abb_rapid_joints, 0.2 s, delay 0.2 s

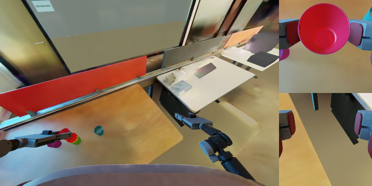R joints -108 92 -112 109 -27 -49 -156, 530 -397 206, 73 2 -69, 2 -100 -1, 105. L joints -68 -74 67 -125 -31 80 12, 359 583 213, 49 -5 -87, -9 -100 1, 61. Torso joints 283. Base. Camera 78 2 971, 69 0 -73, 0 -100 0
T_ROB_R: MoveAbsJ [-108.0,92.0,-112.4,108.9,-26.6,-49.4,-155.5], vmax, fine, tool0;
T_ROB_R: g_MoveTo 105.0;
T_ROB_L: MoveAbsJ [-68.2,-74.5,66.6,-125.4,-31.3,79.9,12.1], vmax, fine, tool0;
T_ROB_L: g_MoveTo 60.8;
Set_torso [283.3];
Set_base [0.0,0.0,0.0];

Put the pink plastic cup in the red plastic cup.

T_ROB_L: MoveAbsJ [-68.0,-76.2,68.1,-119.9,-29.6,73.7,15.3], vmax, fine, tool0;
T_ROB_L: g_MoveTo 10.7;
